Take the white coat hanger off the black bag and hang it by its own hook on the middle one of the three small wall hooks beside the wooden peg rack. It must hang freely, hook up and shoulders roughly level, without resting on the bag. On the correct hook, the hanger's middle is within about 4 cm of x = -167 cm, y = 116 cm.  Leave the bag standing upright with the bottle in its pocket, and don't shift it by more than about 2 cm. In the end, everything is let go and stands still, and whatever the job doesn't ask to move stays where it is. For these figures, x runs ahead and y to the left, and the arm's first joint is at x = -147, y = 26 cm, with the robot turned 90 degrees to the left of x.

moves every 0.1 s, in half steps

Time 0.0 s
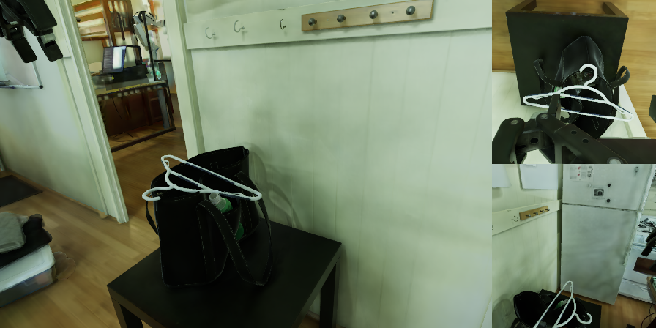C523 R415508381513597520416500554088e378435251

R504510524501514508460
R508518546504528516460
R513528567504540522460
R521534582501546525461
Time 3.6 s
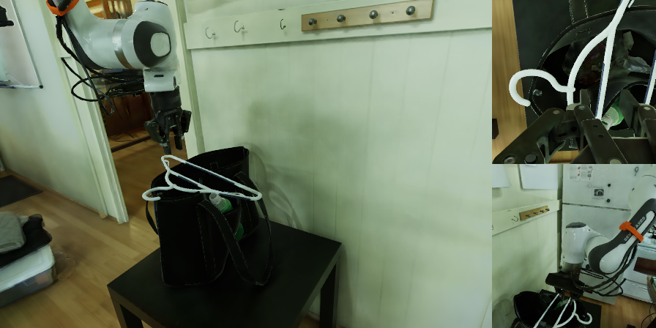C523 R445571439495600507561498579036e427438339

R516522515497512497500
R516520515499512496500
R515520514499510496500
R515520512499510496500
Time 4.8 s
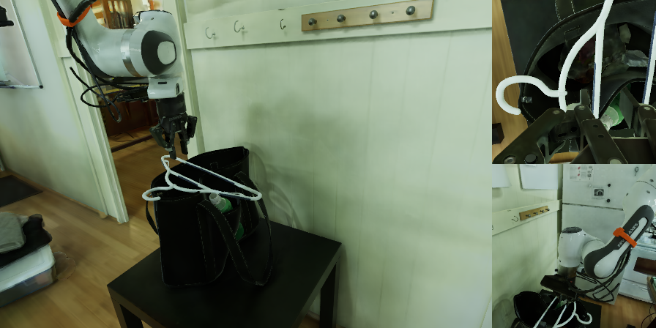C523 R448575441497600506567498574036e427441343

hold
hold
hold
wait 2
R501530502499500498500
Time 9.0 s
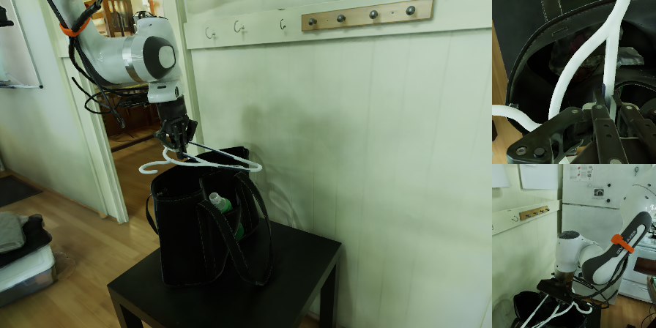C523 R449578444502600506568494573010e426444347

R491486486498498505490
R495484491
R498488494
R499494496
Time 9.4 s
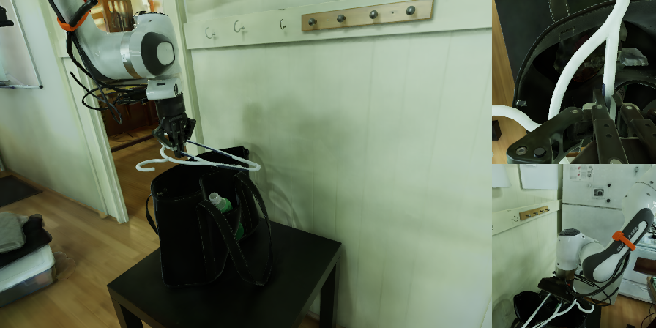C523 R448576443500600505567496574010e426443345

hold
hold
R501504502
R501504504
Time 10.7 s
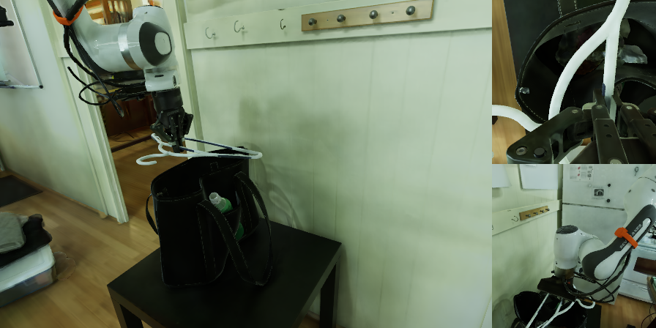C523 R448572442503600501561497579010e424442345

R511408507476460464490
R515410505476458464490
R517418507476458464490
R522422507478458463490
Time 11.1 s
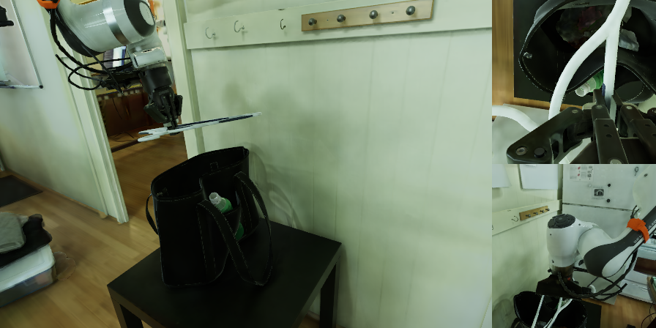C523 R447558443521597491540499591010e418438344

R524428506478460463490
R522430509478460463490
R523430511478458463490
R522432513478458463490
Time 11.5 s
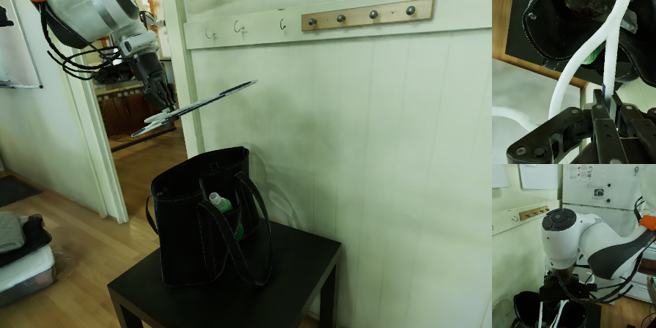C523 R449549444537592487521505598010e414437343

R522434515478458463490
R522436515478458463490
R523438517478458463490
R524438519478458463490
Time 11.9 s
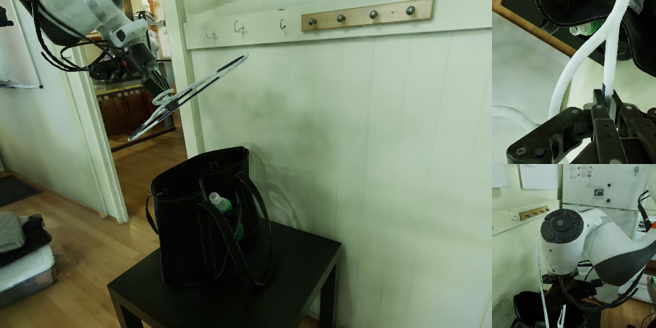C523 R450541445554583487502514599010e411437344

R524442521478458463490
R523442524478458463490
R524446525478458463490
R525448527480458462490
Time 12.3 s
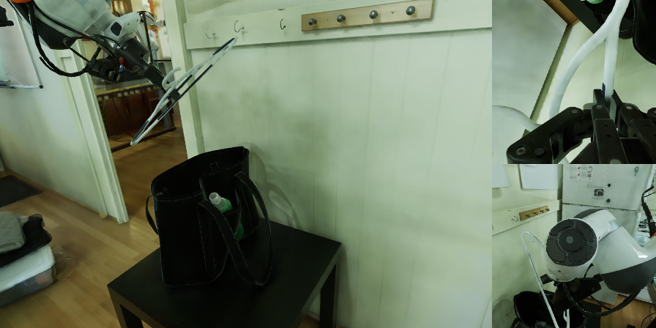C523 R453535447568573490485526595010e408437344

R523452530480456462490
R523456530478456463490
R523462528478456463490
R523464528478456463490
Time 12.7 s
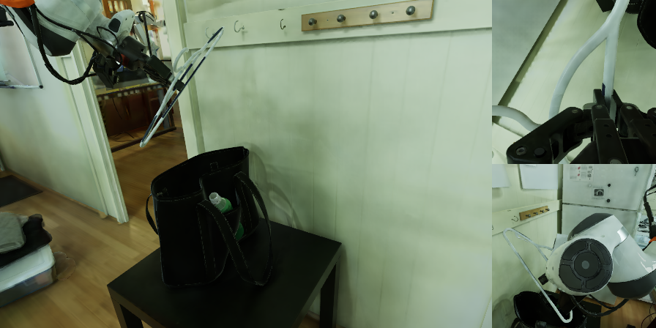C523 R456530451580560499472539587010e407437344

R524468532478456463490
R523472534479456465490
R522476539479454465490
R521480546480452467490
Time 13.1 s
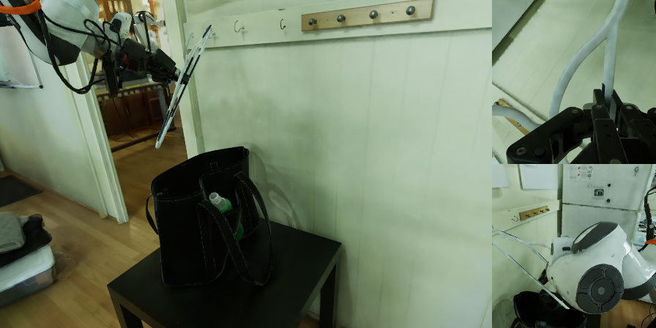C523 R460526455588547508464554576010e406437344

R522486550478452468490
R521490552478452468490
R521494554478452468490
R521498558478452468490
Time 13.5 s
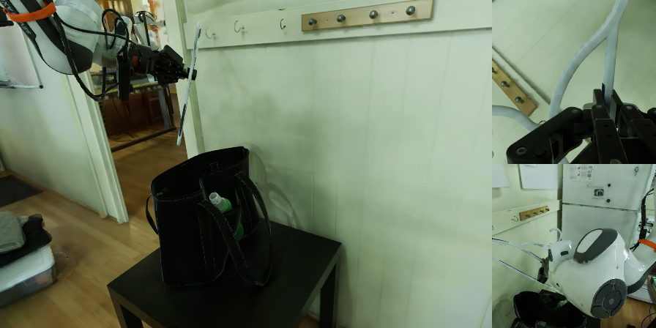C523 R464524460591536520460567563010e406437344

R520502563478452468490
R521504565476452468490
R522506568476452468490
R523506570477452470490
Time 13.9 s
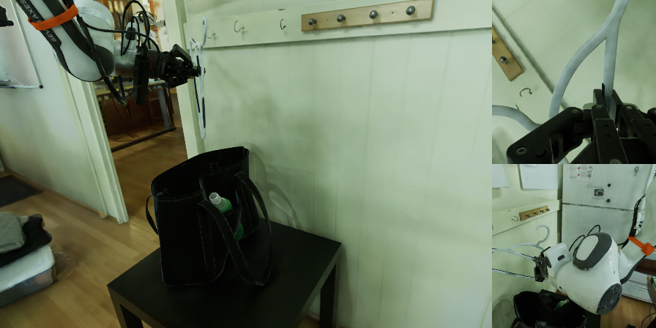C523 R470523468590524538460581544010e408438346

R524506574477452470490
R528508577477452470490
R531508582475452471490
R533510586475452471490
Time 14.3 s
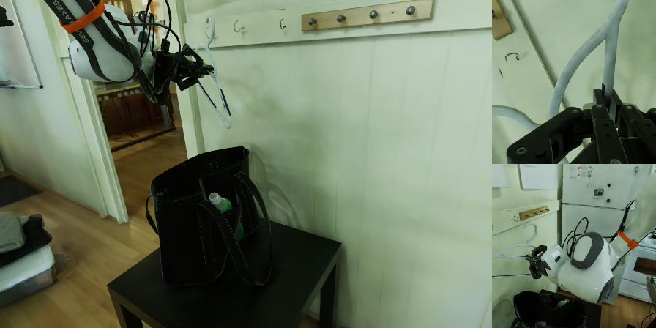C523 R475522476583516553466590526010e411440347

R534510590474452469490
R534512594474454469490
R533514592477456470490
R527516588478460474490
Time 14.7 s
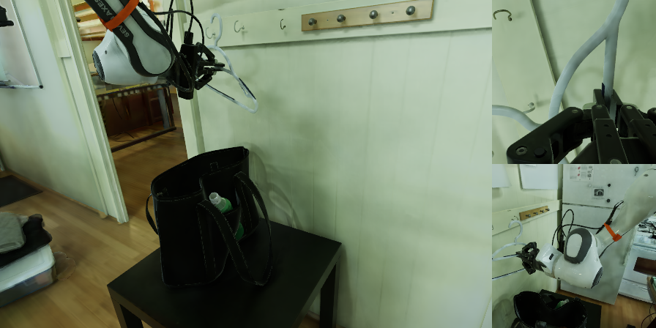C523 R482521485573511567476597510010e415444351

R522518579479464478490
R517520570483468483490
R509518561485474486490
R506520553487478488490
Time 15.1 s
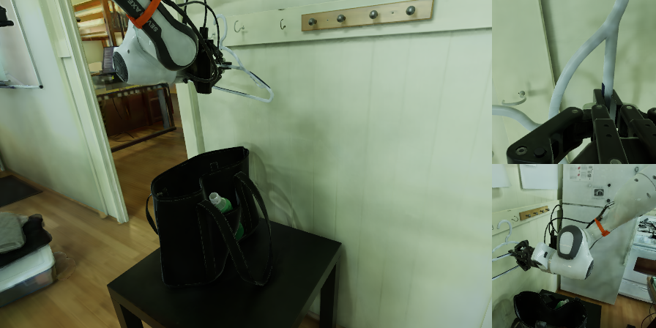C523 R486521493566509575484599502010e418448354

R502520546488480491490
R500520540488480491490
R501520538489482493490
R502520535491482493490
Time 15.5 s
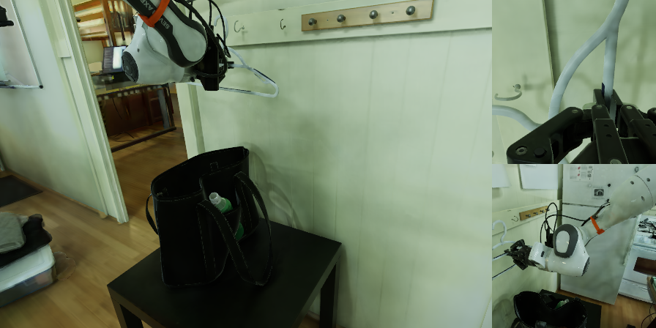C523 R488521496562509578489599498010e420451356

R501520533491484493490
R499522528492486496490
R495522521493490498490
R492522518494490500490
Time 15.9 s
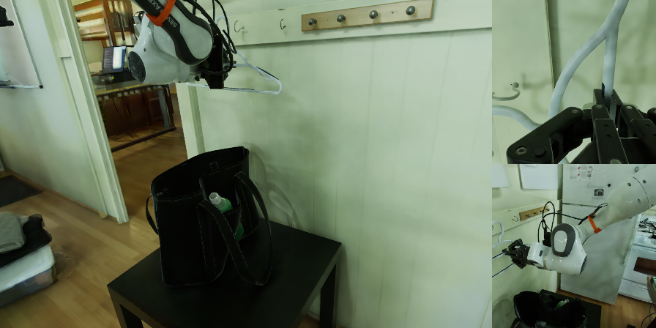C523 R489521498560508580492600496010e421453356

R489520517494492502490
R488520515494492502490
R490520514496492499490
R493518511496494499490
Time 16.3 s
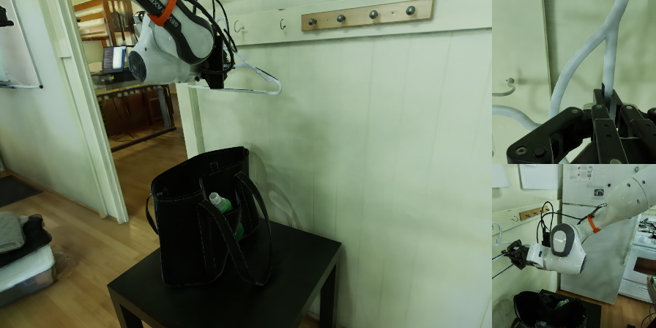C523 R488522499558510581492599494010e421454357

R496514508
R498508505
hold
hold
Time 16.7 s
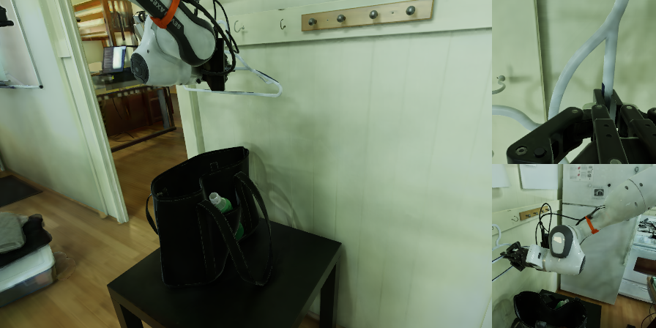C523 R488524500557511581492599492010e421455358

R497496499
R497496499
R497498497
hold
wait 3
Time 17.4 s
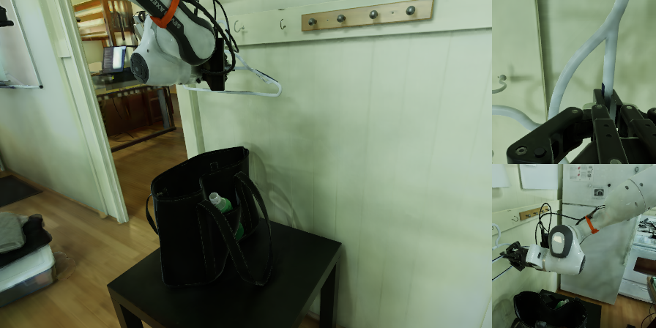C523 R488524500557511581492599493010e421455358

hold
R501500496
R501500496
R521490494
R542480492
R555478499
R563474509
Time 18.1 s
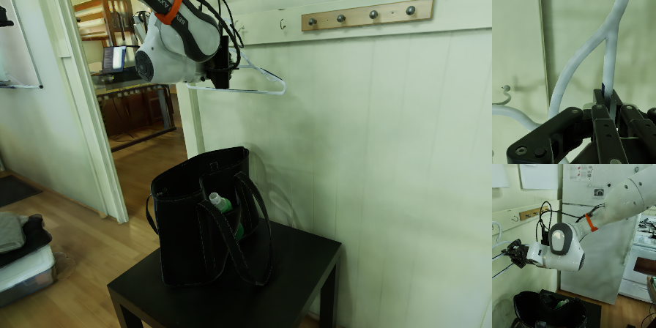C523 R492522499557511581492599493010e422455358

R559478530
R554486551
R546500562
R541512566
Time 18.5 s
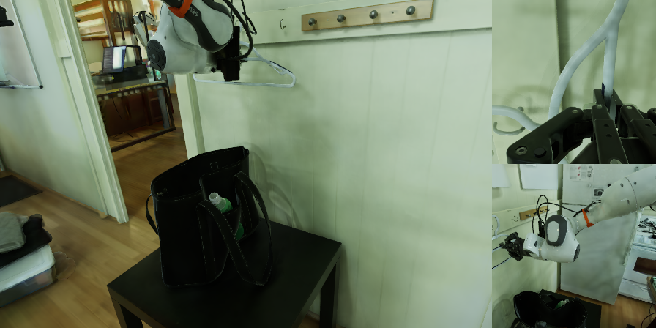C523 R499518502557511581491599493010e425458359

R534526558
R530532549
R525536536
R520536527
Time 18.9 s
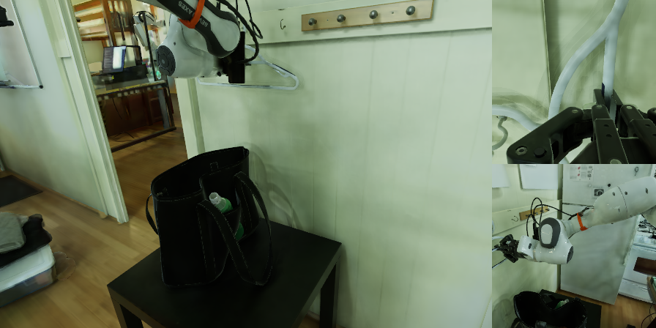C523 R501521508556511582492599493010e428466363

R516534515
R511532507
R506526500e498514507
R502522495e493504505
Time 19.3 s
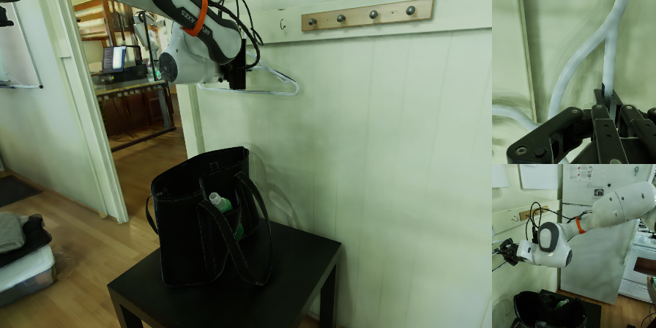C523 R502526509556512582491599492010e429470364

R502514495
R497514492
R496514489
R497514486
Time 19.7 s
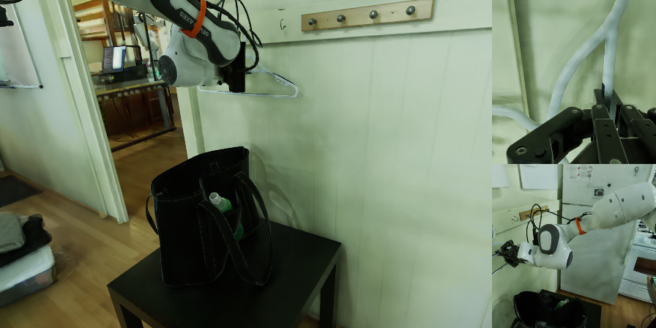C523 R501528508556512582491599492010e428470364

R497510486
R496510484
R494512483
R495512485
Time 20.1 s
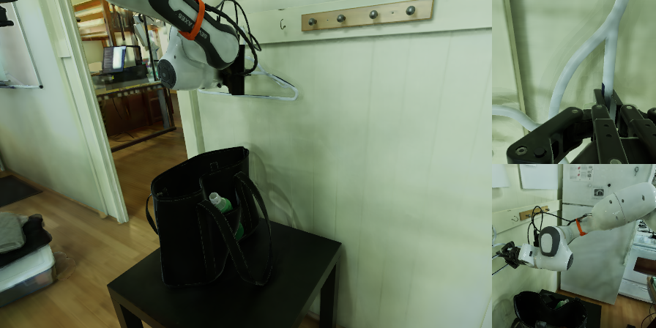C523 R501529507557511582491599493010e427469364

R497510486
R498508488e487490500
R498508488e487492500
R497508491
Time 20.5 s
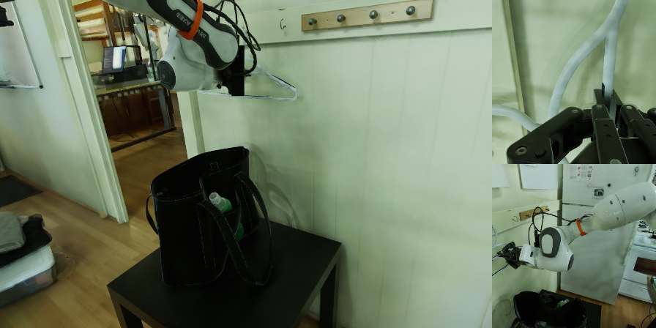C523 R501530507557511582491599493010e426469364

R497506491
R499506492
R500504494
R501504496
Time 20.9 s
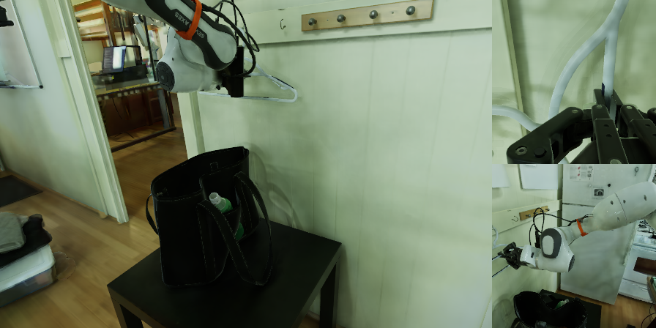C523 R500530506557511581491599493010e425468364

hold
hold
hold
hold
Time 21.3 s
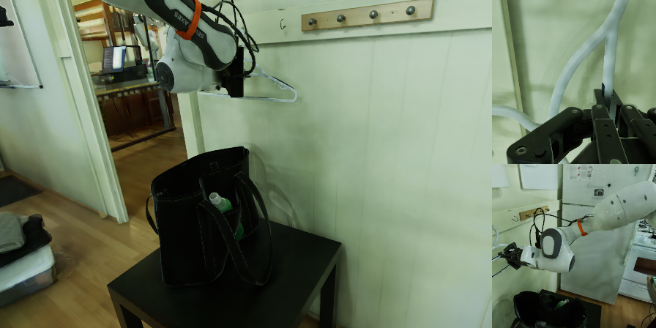C523 R500530506557511581492599493010e425468364

R500500500500500500527
R500500500500500500527
R500500500500500500526
R499496504502498499518
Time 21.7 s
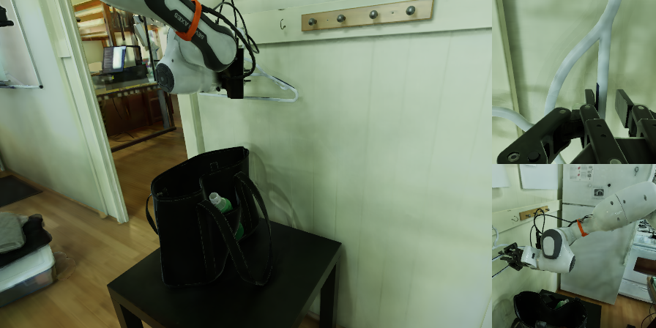C523 R500531505557511581491599492032e425468364

R499492504502498499509
R499492504
R501492504
R501494504
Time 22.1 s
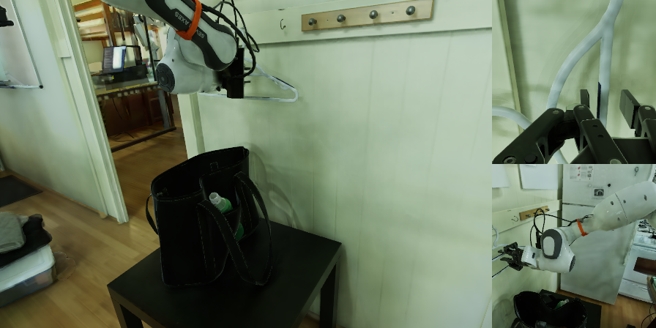C523 R500531505557511582491599493037e425468364

R501494504
R499498504
hold
hold
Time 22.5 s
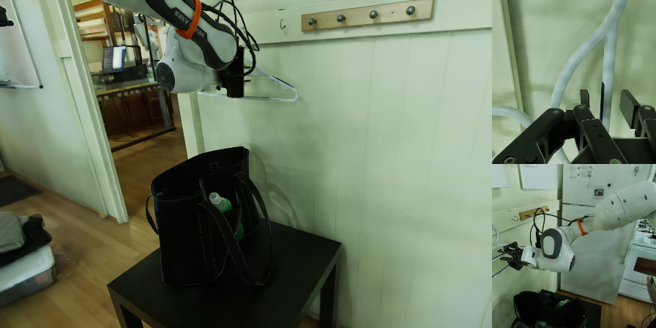C523 R500530505557510582492599493037e425467364

R488498485
R475498466
R458492443500500500516
R446488420499502503516
R443484412499502503513
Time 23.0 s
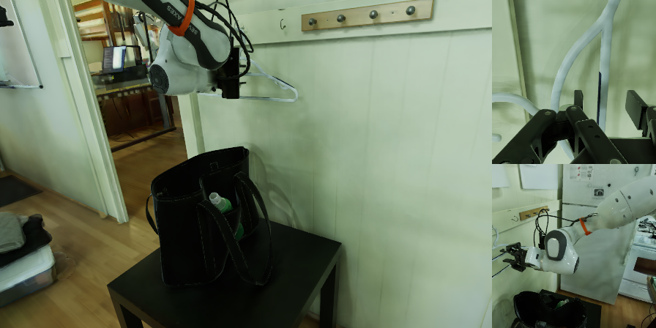C523 R497530502556509582492600494048e423463362

R446474409499502503540
R454470412498502501535
R463470420498502501532
R468472429498502501523
